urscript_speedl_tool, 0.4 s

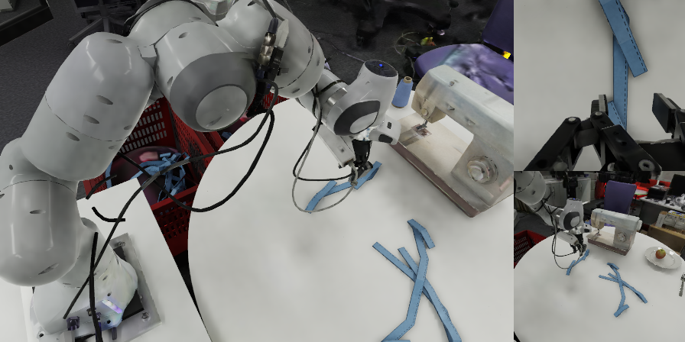R 254 772 634, -1 100 0, -39 0 92, 50. Camera 843, 0 77 64, 100 0 0

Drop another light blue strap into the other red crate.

speedl(in_tool([-0.003, -0.001, 0.097, 0.00, 0.00, 0.00]), a=5)
rq_move(108)
